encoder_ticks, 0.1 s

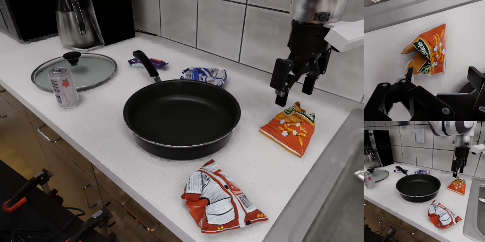R joints -28 31 -3 -93 -1 124 -99, 586 -353 108, -3 -4 -100, -92 39 1, 84. Camera 37 -425 423, 67 44 -60, 55 -83 0
1735,2404,2010,991,2039,3455,918,84

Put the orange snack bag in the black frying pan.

1709,2444,2025,1046,2068,3441,871,84
